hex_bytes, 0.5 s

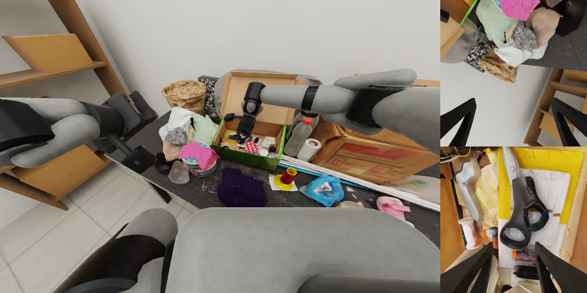R 113 419 477, -10 99 3, 37 1 93, 50. L -206 184 262, 0 61 79, -82 46 -35, 89. Base. Camera 508, -1 71 70, 100 1 0

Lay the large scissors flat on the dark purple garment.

6CB6BA3807E07FC8AF5B4800800800800800800028800800800
